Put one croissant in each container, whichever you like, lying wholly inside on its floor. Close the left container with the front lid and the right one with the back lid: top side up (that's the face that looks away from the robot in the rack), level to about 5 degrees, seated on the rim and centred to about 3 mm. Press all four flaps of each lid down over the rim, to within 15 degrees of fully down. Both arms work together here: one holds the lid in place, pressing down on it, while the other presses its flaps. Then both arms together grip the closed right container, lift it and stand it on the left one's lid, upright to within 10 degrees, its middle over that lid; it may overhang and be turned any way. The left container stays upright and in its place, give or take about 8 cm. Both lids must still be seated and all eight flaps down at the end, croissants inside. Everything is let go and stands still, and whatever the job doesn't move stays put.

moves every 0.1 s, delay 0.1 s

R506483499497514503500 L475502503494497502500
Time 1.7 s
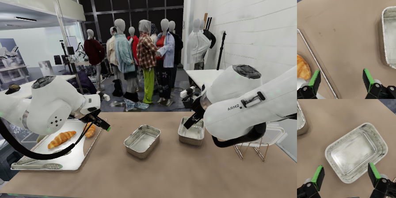C525 R547593381482584552580482557081e591488251 L438596385520585548583512445080e386488263

R511467497493529507500 L450505506489495503500
R514455495491534506500 L435503509486494504500
R513458495491533506500 L440503507487495503500
R518466497491533507500 L444505506487495503500
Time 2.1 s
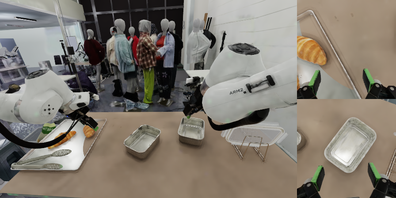C525 R552577379495588547598496517081e588489242 L415598387512593534587507450080e384488264

R522469496491534507500 L441505509487494503500
R527473492491534507500 L441505509486494504500
R530476491492533507500 L441504509486495504500
R535481491492533507500 L440505508486495504500
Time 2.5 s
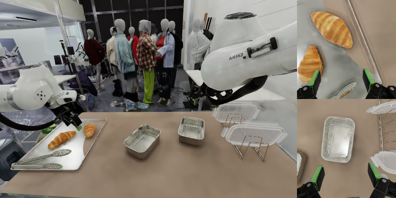C525 R563566377506593535594507467081e583490238 L390601390505599516590502457080e384488271

R538483491491533507500 L441505508487494504500
R540486490491533507500 L455503507490496503500
R542488490491533508500 L469501506492498502500
R545491489492533508500 L487500502496499501500
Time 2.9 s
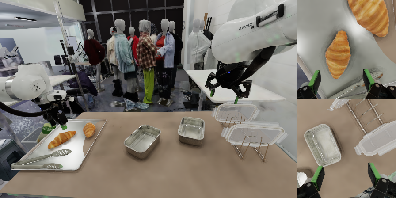C525 R580560373509598520566509425081e581490240 L371602393500600501593500463080e384490281

R545490489492533508500 L495500501
R544490489492533508500
R543490489491533508500
R534492493493525506500
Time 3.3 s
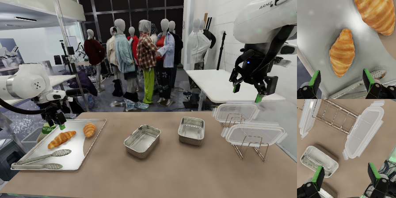C525 R600557368504600505521504402081e581489245 L370603393500600500593500463080e384490284

R523494495495517505500
R508497498498508502500
R502498499
hold
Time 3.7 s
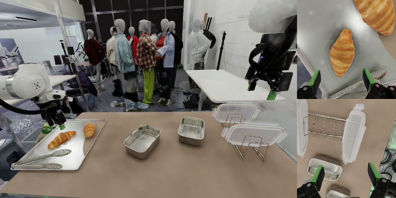C525 R605555366500600500506500400081e582489249 L370602393500600500593500463080e384490283

hold
hold
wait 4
L501505501509504495500
L502511502518508491500
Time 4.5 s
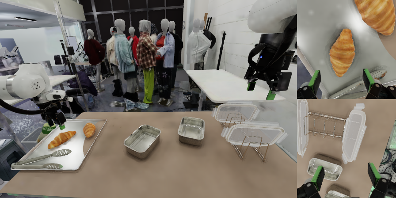C525 R605555367500600500506500400081e582489249 L370602394501600503592500461080e384490282

L501519499523510488500
L501522499522510489500
L504528504513506493500
L503534503506503496500
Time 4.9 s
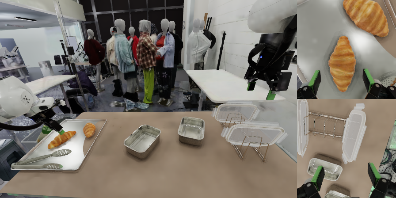C525 R605555367500600500506500400081e582489249 L370611393517594530587500450080e382489278

L501528505
L500520504
L500508502
L500503502
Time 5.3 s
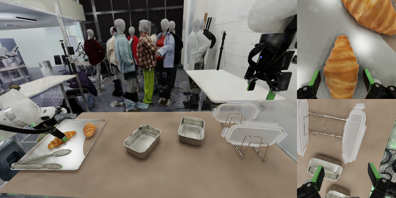C525 R605555367500600500506500400081e582489249 L371620394519593531586500449080e384490285

L500501502500500500460
L500501501500500500460
L500501501500500500460
L500501501500500500460
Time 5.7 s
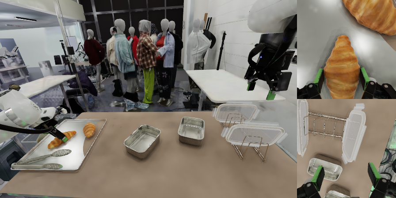C525 R605555367500600500506500400081e582489249 L371620394518593531586500449060e384491285

L500496501500500500460
L500491501500500500460
L500468500500500500460
L500450498
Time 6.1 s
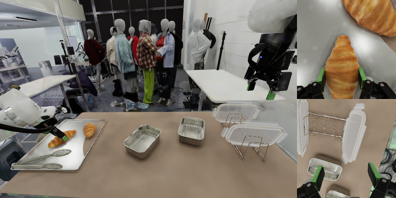C525 R605555367500600500506500400081e582489249 L371616395518593532586501449060e383490281

L510442497
L520450496
L547474499499499501490
L561490500499498501490
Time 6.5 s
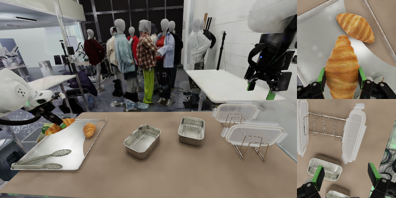C525 R605555367500600500506500400081e582489249 L380595395519593532586500449060e381488268

L569502499
L567501501500498501490
L565501500500497500490
L566501501
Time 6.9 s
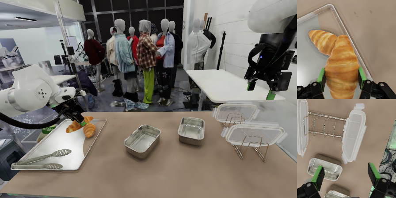C525 R605555367500600500506500400081e582489249 L410596394518593531587499451060e385488268

L567501501
L566500502500498501490
L566500502
L566501502500498501490
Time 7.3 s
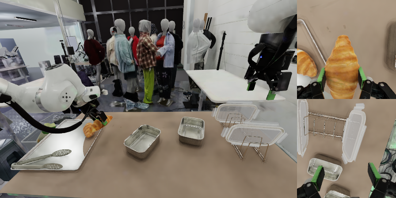C525 R605555367500600500506500400081e582489249 L438596394518593532588500453060e391489274

L566501502
L567501503500498501490
L567500503500497501490
L566500503
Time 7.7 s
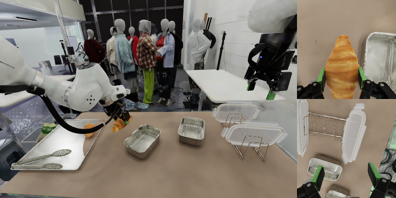C525 R605555367500600500506500400081e582489249 L467597394517593532589499455060e399491283

L566500503
L566501502500498501490
L567501503
L567500503500497501490
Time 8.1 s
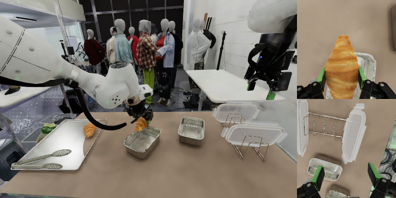C525 R605555367500600500506500400081e582489249 L495598394516593532590500456060e409497294

L566499504
L566499504
L567499504500498501490
L567500504501497501490
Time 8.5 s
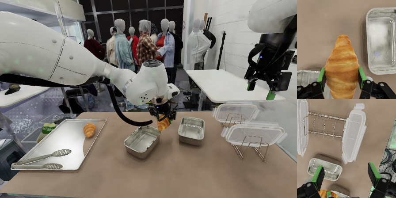C525 R605555367500600500506500400081e582489249 L524598394516594532591499458060e423507303

L568500505
L568499505501498501490
L551498506
L536498506500498501490
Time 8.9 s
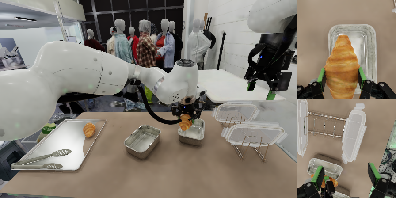C525 R605555367500600500506500400081e582489249 L551599394514593533592500460060e438523309

L513497505
L503497504
L497498502
L497498502
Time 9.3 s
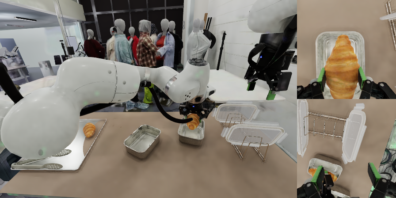C525 R605555367500600500506500400081e582489249 L554598395514593533592500461060e444531310

L498498501
L498498501
L498499501
hold
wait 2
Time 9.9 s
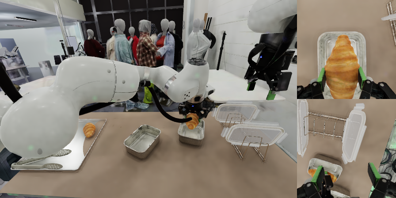C525 R605555367500600500506500400081e582489249 L554598396513594533592501461060e444531310

hold
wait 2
L501518500
L502536500500499500490
L502547501
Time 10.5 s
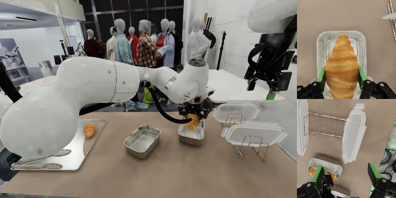C525 R605555367500600500506500400081e582489249 L554605395513594532592500461060e444532310

L502542503
L500526502
L500519501
L500510501
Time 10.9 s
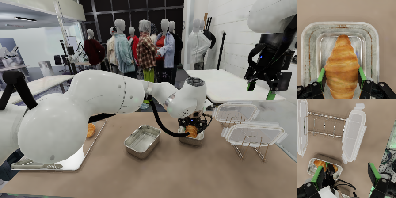C525 R605555367500600500506500400081e582489249 L554618395513594532592500462060e446536312

L500505501
L500505500500500500514
L500506500500500500513
L500505500500500500513
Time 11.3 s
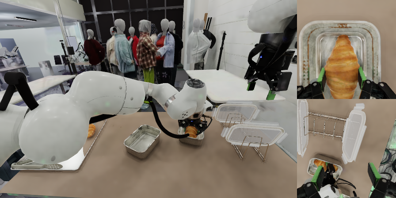C525 R605555367500600500506500400081e582489249 L555619395513593533592500461064e446536312

L499504501500499500509
L499494501
L499486501
L496461500
